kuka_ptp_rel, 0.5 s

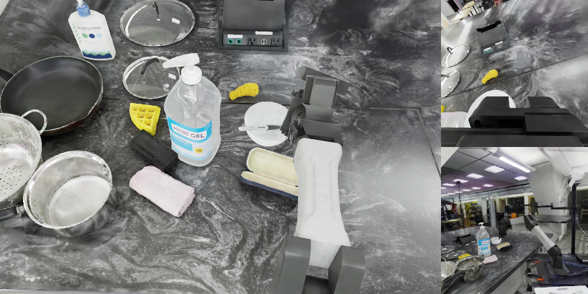R joints -39 137 124 -26 -5 13, 500 -378 91, 65 -42 -63, -68 -70 -22, 5. Camera 152 1 757, 47 -26 -84, -47 -88 1

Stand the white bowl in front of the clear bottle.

PTP_REL {A1 1.00, A2 -15.83, A3 -17.73, A4 2.67, A5 1.75, A6 1.20}
GRIP(0.0)
